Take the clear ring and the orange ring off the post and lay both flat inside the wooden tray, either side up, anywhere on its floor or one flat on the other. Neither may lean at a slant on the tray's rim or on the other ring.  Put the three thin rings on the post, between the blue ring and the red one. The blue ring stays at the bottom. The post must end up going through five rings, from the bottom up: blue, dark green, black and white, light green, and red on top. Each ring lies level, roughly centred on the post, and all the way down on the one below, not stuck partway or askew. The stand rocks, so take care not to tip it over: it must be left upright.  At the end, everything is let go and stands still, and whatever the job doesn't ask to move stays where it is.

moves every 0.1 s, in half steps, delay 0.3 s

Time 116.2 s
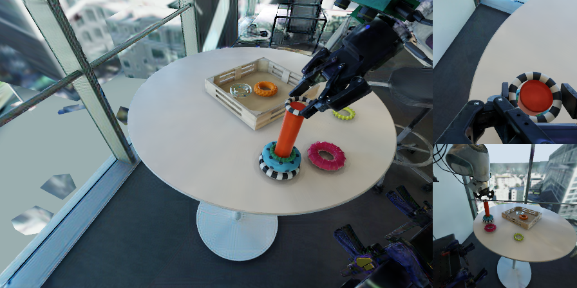C545 R534562335436576492492503600061e631450258

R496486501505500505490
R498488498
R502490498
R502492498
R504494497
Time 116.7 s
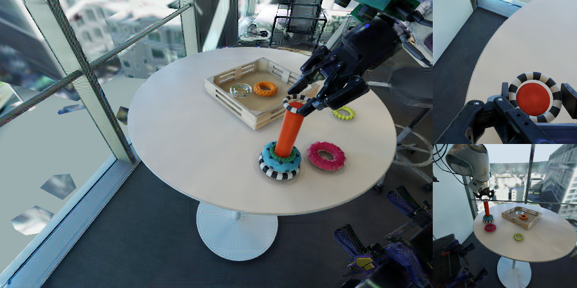C545 R533562336434575494492501600061e630450258

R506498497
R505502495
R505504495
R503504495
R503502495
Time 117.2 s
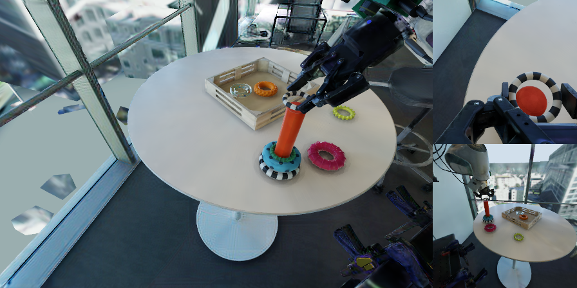C545 R533560337433574495492500600061e631450257

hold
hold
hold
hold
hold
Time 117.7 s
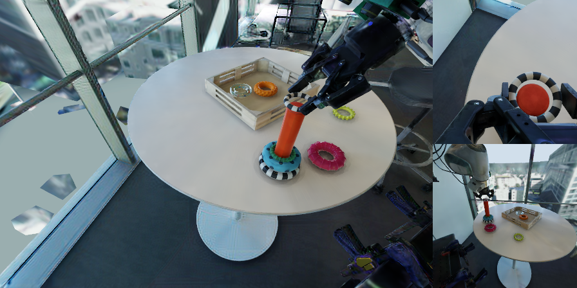C545 R533561336433574495492500600061e631450257

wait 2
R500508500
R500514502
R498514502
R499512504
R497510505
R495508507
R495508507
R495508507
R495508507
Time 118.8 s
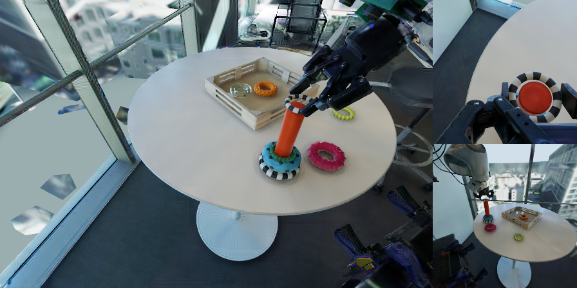C545 R534561335433574494492500600061e631450257

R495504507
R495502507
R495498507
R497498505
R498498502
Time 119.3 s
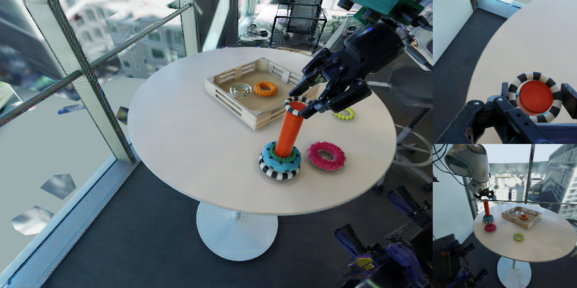C545 R534562335433574494492501600061e631450257

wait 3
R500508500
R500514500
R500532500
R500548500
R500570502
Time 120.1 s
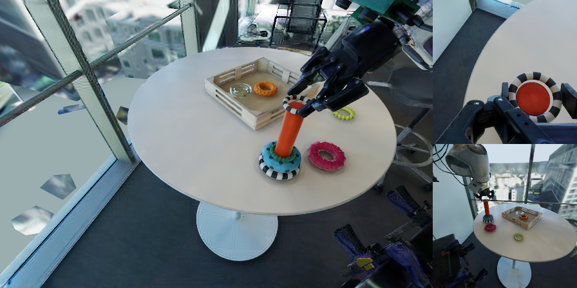C545 R533562336433574494492500600061e630450258

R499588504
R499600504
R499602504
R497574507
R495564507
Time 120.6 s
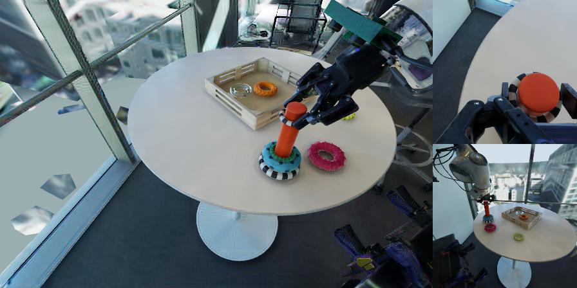C545 R533572336433574495492500600061e626451263

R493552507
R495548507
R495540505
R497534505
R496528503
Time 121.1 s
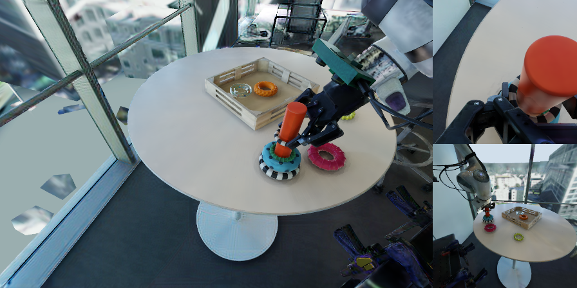C545 R533586336433574494492501600061e618454272

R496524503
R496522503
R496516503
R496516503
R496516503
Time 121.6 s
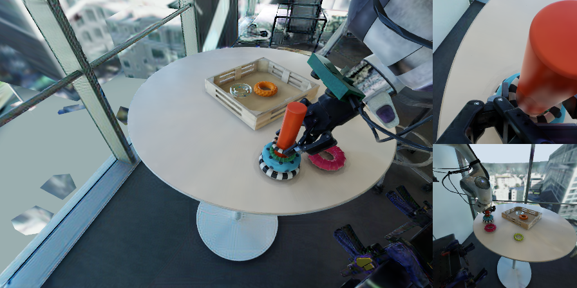C545 R533592337433574494492501600061e614456276

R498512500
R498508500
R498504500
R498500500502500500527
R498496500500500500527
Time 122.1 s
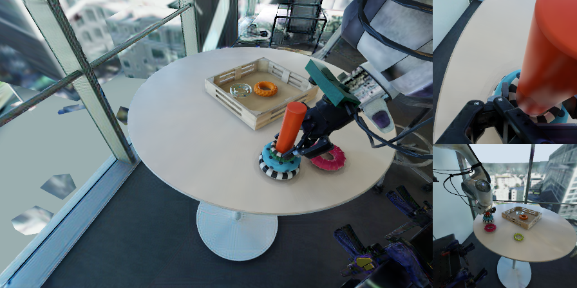C545 R533596337433574494492501600061e612457278

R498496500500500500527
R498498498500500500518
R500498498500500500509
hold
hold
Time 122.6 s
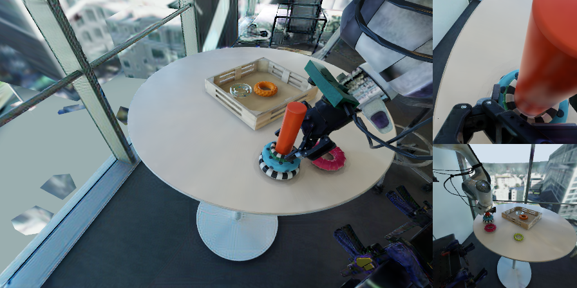C545 R533596337433574495492500600083e612458278

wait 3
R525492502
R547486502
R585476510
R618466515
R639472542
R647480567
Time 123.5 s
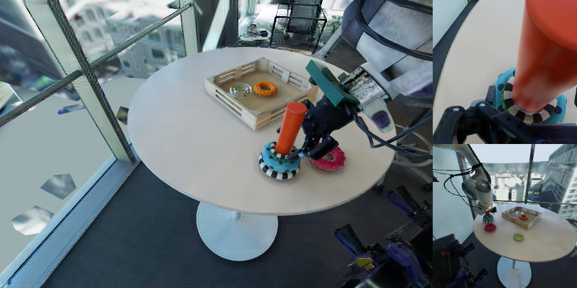C545 R535596338434575495493500600088e613457278

R646496587497496505500
R642510600497494505500
R635520607496494503500
R631530616496492501500
R627536621496492501500
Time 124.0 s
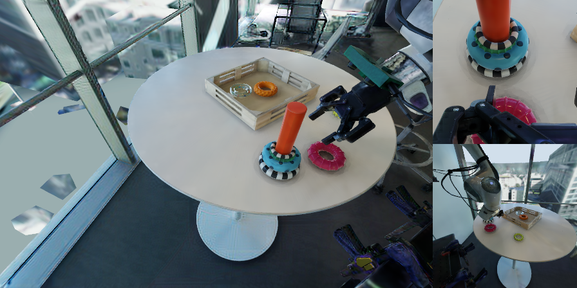C545 R560594351434575497495499600088e621456280

R628542623496492501500
R628544623496492501500
R629544620496492499500
R608538602496492499500
R586534581496490499500
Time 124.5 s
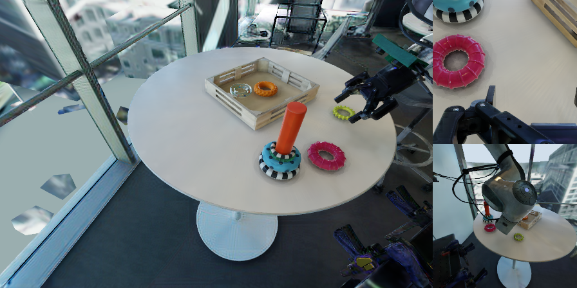C545 R585596373433574498496498600088e625461292

R550526546494490499500
R524518520494490499500
R509512503496490499500
R503506495496492499500
R505502491496492499500
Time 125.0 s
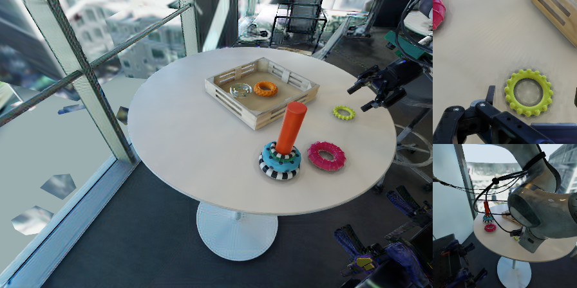C545 R603601391433574499496498600088e628470305

R504502489496492499500
R505502491496494499500
R505504495
R504504497
hold
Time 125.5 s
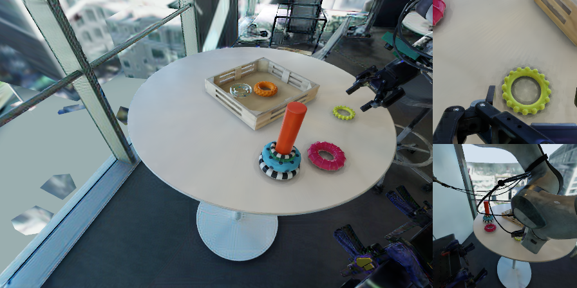C545 R603602391433574496493499600088e628472307

hold
hold
hold
hold
hold
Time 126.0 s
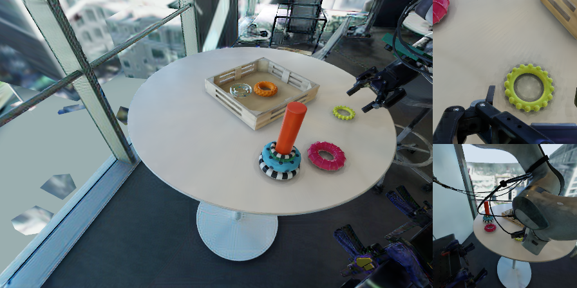C545 R604602390433574494492500600088e627472308

hold
R492512499
R484524499
R479532497
R476536500
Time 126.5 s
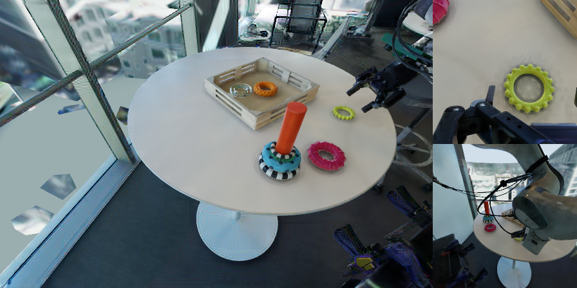C545 R604602390433574494492500600088e627472308

R477534506
R480530511
R484524513506504501500
R486522512506504501500
R486522512506504501500
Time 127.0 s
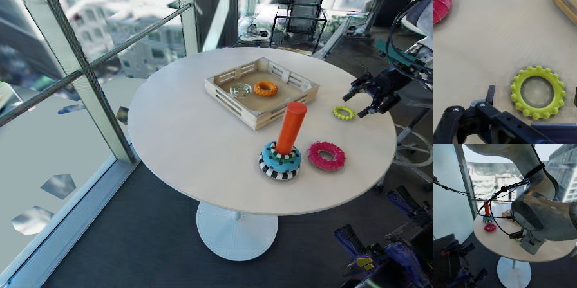C545 R601607388434575491490503599088e626474309

R486522512506504501500
R486520512507504503500
R488516512507502503500
R492512513509502503500
R494508513508502501500
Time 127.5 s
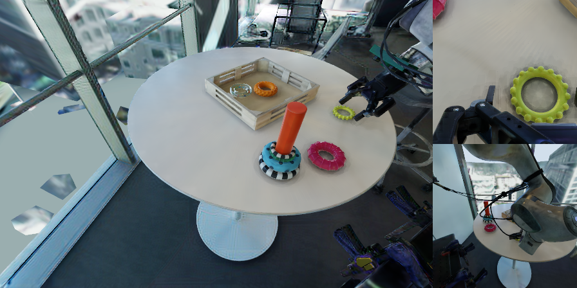C545 R599610388434575491491504600088e625476311

R494506513509502503500
R494506511509502503500
R495506509506502501500
R499504504
hold
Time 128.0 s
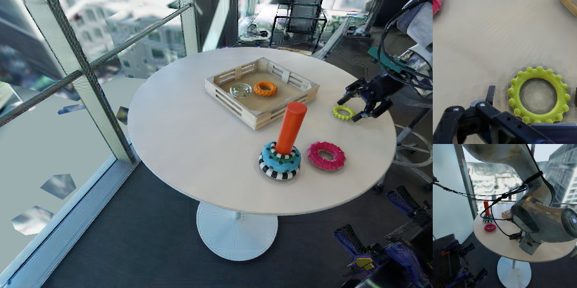C545 R599611389434575492492503600088e624476311

hold
hold
R502498498
R499498496
R499498496
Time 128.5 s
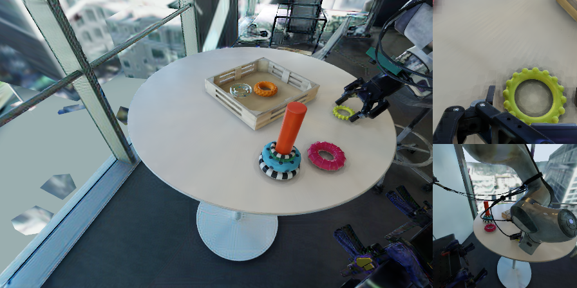C545 R598612390434575494492500600088e624477312

R497498496
R499498496
R499498496
hold
hold
hold
R500496500
R500496500
R500496500
R500496500
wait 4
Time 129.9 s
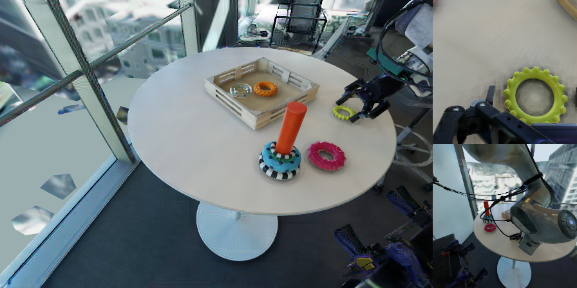C545 R598612390434575494492500600088e625477312

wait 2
R500500500500500500465
R500502500500500500465
R500502500500500500468
R500500500500500500477
R500502498500500500486
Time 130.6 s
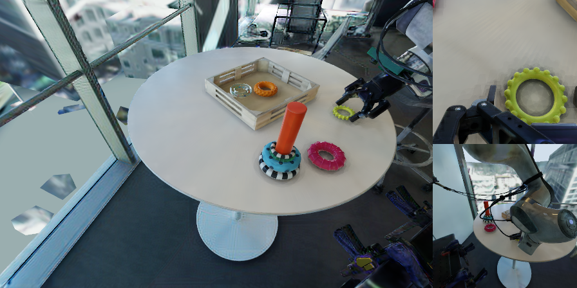C545 R598611390434575495492500600081e625476311

R500504498500500500488
R500504500500500500488
R500504500500500500488
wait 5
R500474500
R500446500
R488408488
R476374476
R444358442
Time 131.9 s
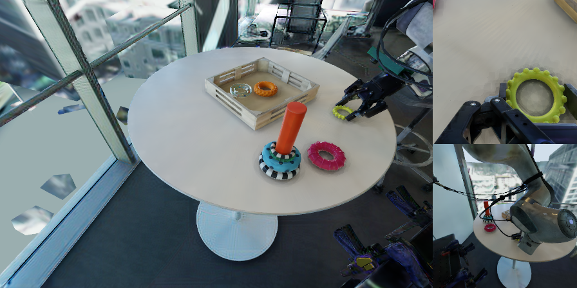C545 R598611390433574495493500600066e625475310

R415352415
R395358392494498499490
R389364382495500497490
R391370380495500495490
R393372382497502494490
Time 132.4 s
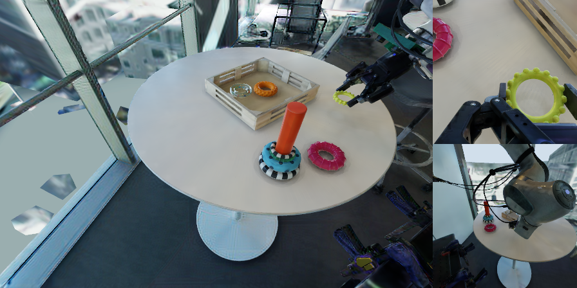C545 R589592386432573496492498600066e626466299

R396372383
R398372387
R398380387
R399388389
R399420393
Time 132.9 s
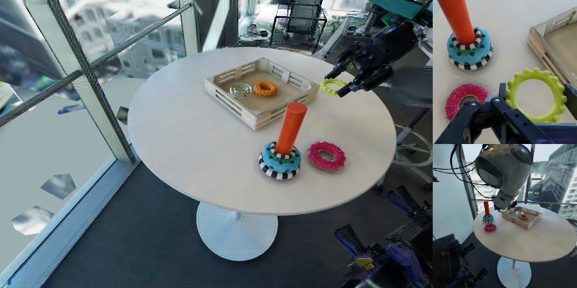C545 R566571367433574494491499600066e628454276

R400448397
R405478402
R404494408
R429510437
R451522461
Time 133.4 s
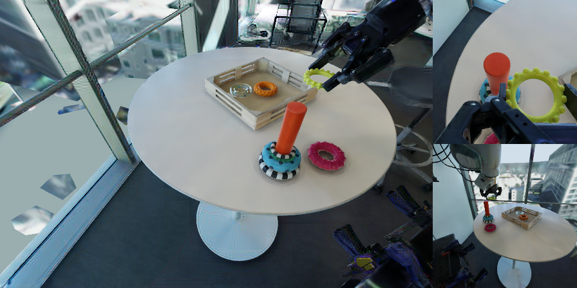C545 R544556347433574495490499600066e633450258

R475522486496504503490
R488522502496504503490
R489512510
R487504510
R486496511
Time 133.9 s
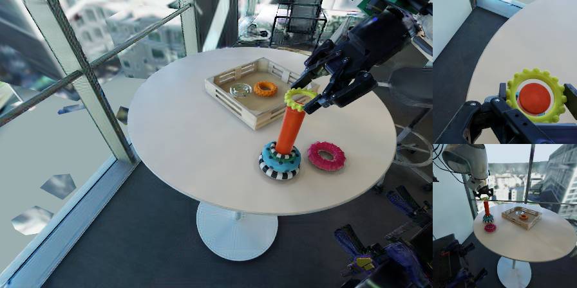C545 R534560335434575495491499600066e633450255

R486492511
R486490511
R486490511
R486490511
R487492508
R491496506
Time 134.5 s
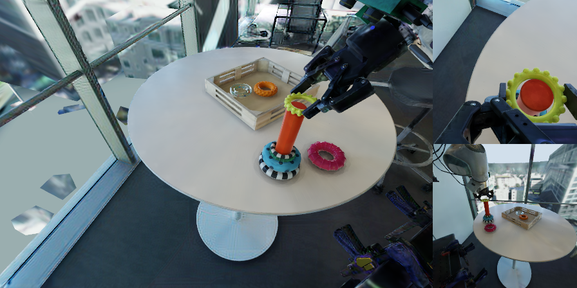C545 R535562335434575495492500600066e632450256

R494500503
hold
hold
hold
R501498496
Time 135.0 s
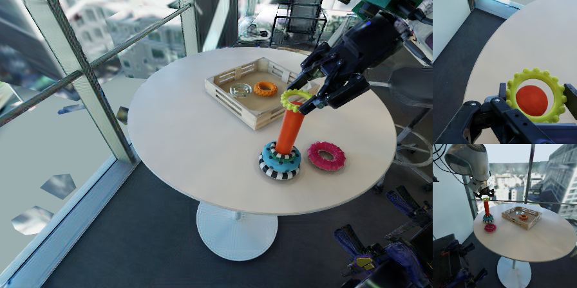C545 R533561337433575495492499600066e631450257

R501498496
R501498496
hold
hold
hold
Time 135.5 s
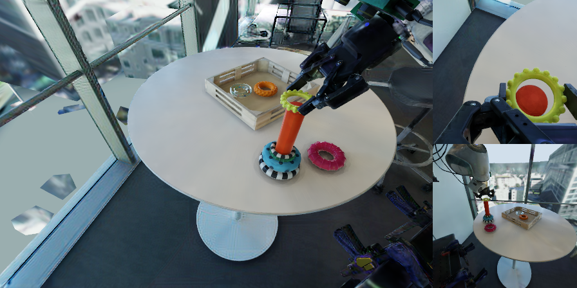C545 R533561337433574495492500600066e631450258

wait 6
R504504499
R506510499
R506510497
R506510497
R504510497
R504508497
R504508497
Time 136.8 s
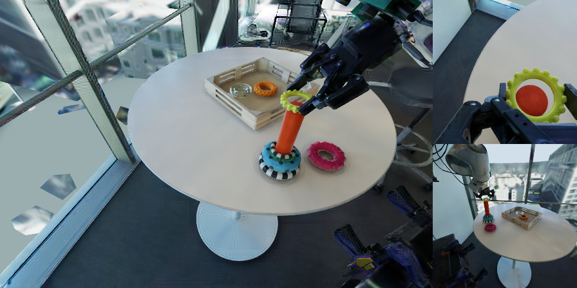C545 R533561337433574495492500600066e631450258

R504508497
R504508497
R502506500
R500504500
hold
hold
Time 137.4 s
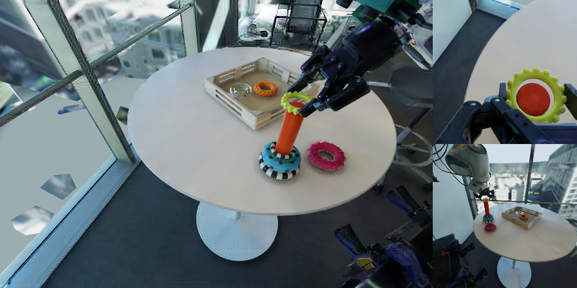C545 R533562336433574494492500600066e631450258

hold
R500510502
R499516504
R499530504
R499542506
R497564509
R497582509
R495596509
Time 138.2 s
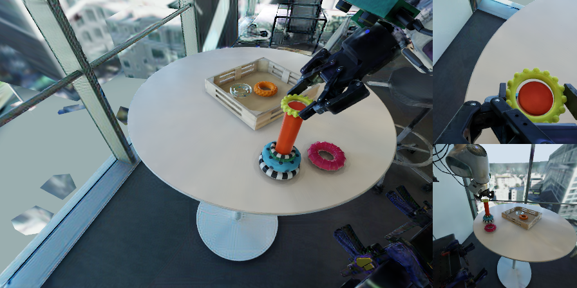C545 R533564336433574494492500600066e630450259

R496600511
R494576511
R490566516
R488554516
R488548516
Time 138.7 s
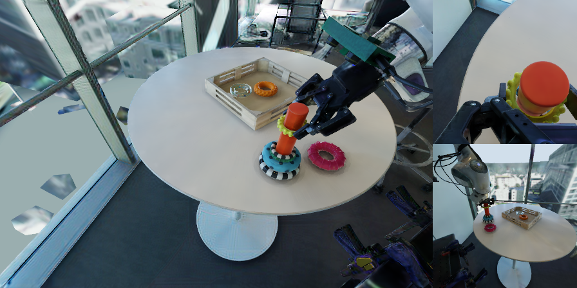C545 R534578335433574494492501600066e623452266

R490540514
R490536514
R492532511
R492528511
R492526511
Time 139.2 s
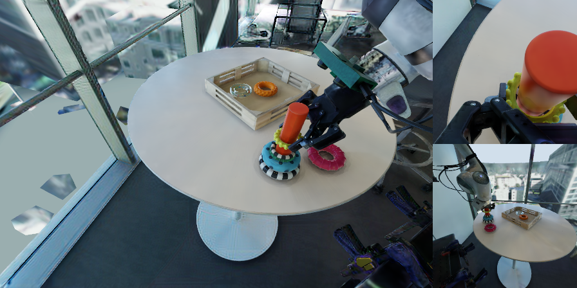C545 R534587336433574494492501600066e618454272

R492520511
R492520511
R493522509
R493520509
R493516509
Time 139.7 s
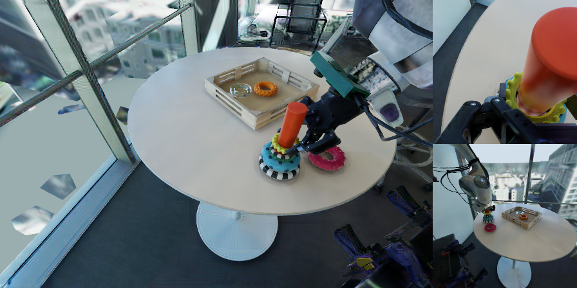C545 R534591336433574494492501600066e615456275

R493510509
R493506509502500498522
R493504509502500498522
R493502507502500498522
R494502503500500498514
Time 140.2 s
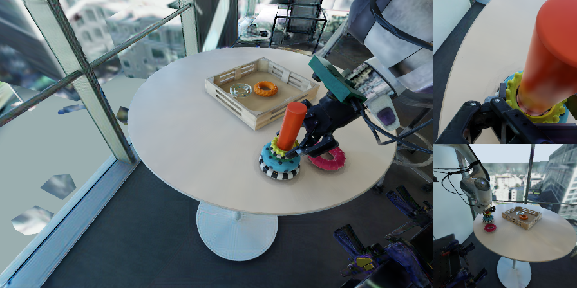C545 R534593336433574494492501600066e614456276

R496502501500500498505
hold
hold
hold
hold
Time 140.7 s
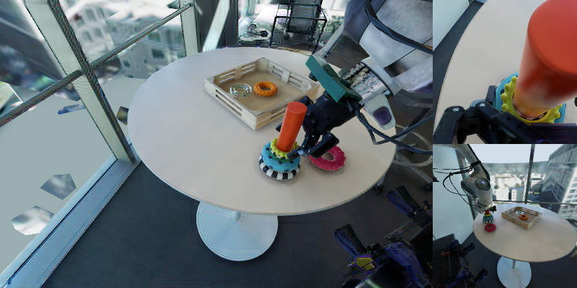C545 R533593337433574495492500600088e613457277

hold
R524492500
R549486502
R590480505
R627472507500500498500
R659490506500500488500
R675510503499500480500
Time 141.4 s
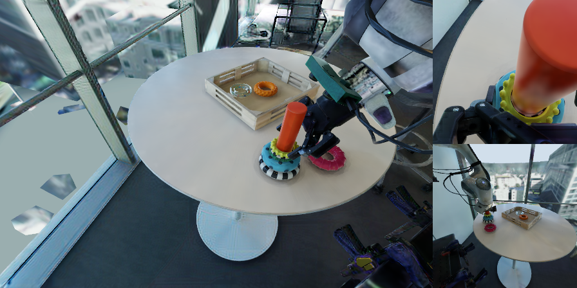C545 R535594338434575495492500600088e614457277

R678530499498500474500
R676546499499500470500
R648544498500500474500
R619538497500500478500
R572522492500498488500
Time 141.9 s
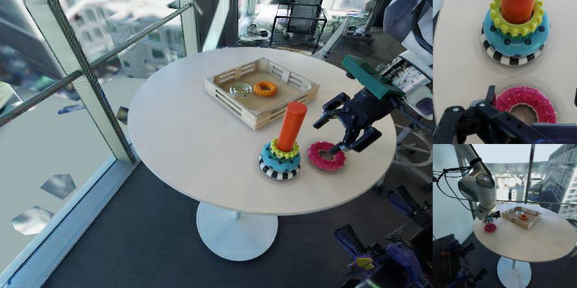C545 R563598344445583496492499600088e621454275

R539512490499498494500
R518504489
R513502490
R513502490
R513502490
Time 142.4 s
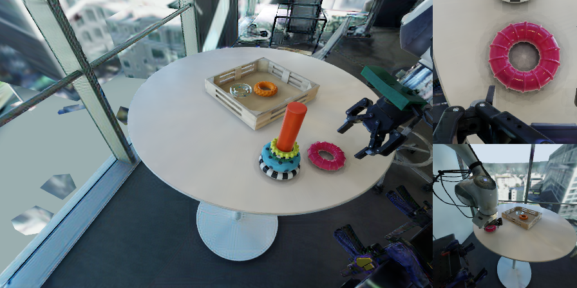C545 R580603345455589497492499600088e623454277

R511500490
R509498492
R506496497
R502494498
R498494498
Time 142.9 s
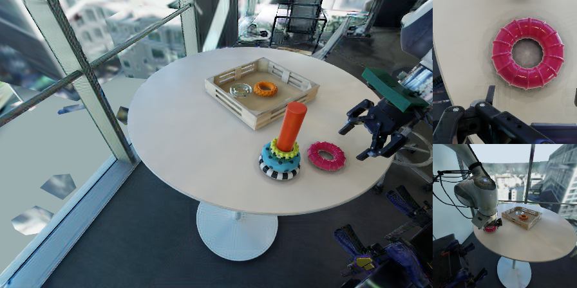C545 R581604344455589496492500600088e623454277

R496494499
R495494497
R495494497
R497494496
R497496496
hold
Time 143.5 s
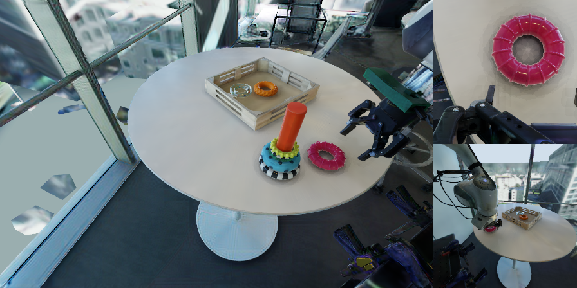C545 R582604344455589496492500600088e624454277

hold
hold
hold
hold
R492520499
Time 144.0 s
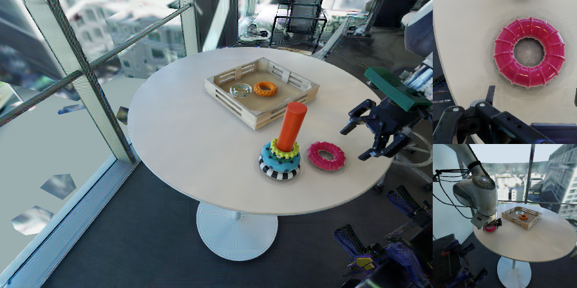C545 R581603343455589496492500600088e624454276

R484534499
R480542499
R476548500
R474550504
R475546510
R476542514
R480538515
R478534516503502495500
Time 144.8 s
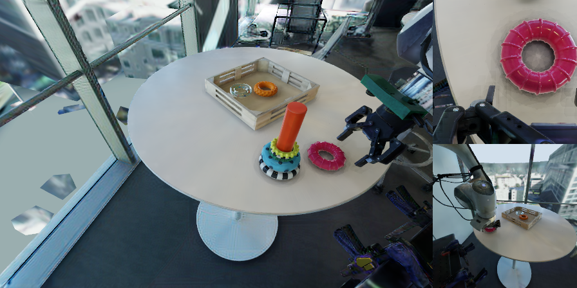C545 R579607341453588495491501600088e622455278

R476530516503502495500
R474528514503502495500
R478526514505502495500
R482524513505502495500
R488522514503502495500
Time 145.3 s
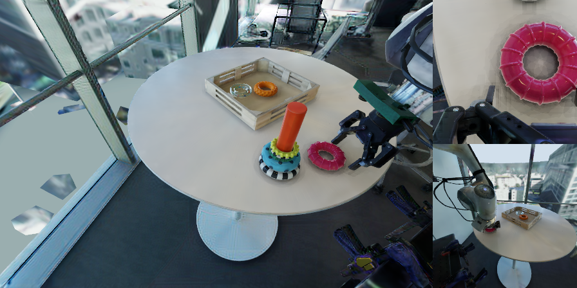C545 R576610341453588494491502600088e619457281

R490520514503502495500
R492520513503502495500
R494520511
R495516507
R497510505
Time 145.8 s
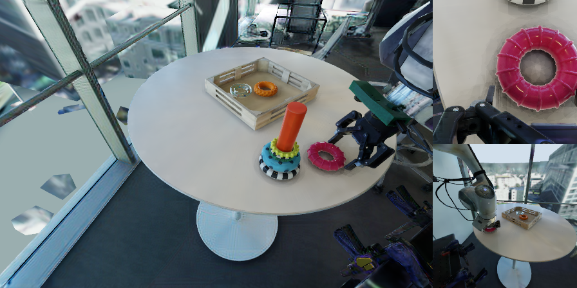C545 R574611341454588495492501600088e618457282

R501502504
R500496502
R502496500
R502496498
R502496498
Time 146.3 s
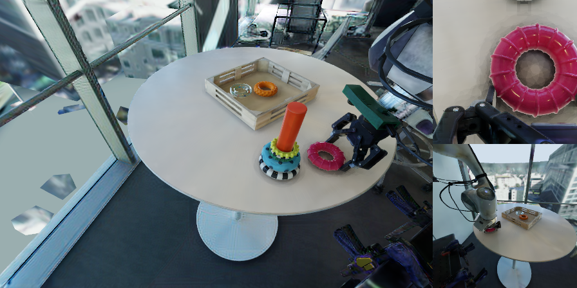C545 R573613343455589496492501600088e615459284

R502496498
R502496498
R502496498
R502496498
R502496498
R502496498
R502496498
R502496498
R502496498
R502496498
R502496498
R502496498
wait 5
